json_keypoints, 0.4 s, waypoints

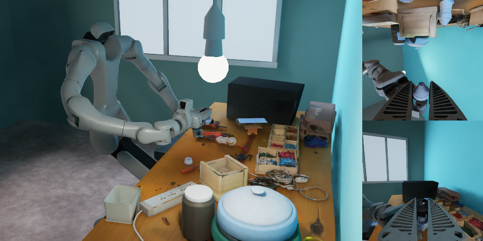R 534 0 266, 21 98 0, 98 -21 -1, 25. L 538 3 208, 60 -76 25, 79 62 0, 41. Camera 1074 -1590 828, -36 87 -34, 92 39 0
{"right": {"points": [508.3, -117.0, 266.2, 511.8, 5.1, 265.8, 555.7, -4.5, 265.6]}, "left": {"points": [466.4, 94.8, 177.8, 561.8, 22.1, 208.3, 513.8, -15.4, 208.3]}}

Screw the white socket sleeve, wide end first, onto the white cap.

{"right": {"points": [507.4, -116.5, 262.5, 512.6, 5.1, 261.9, 552.8, -3.6, 261.8]}, "left": {"points": [466.4, 94.8, 177.8, 555.8, 17.3, 208.3, 519.8, -10.7, 208.3]}}
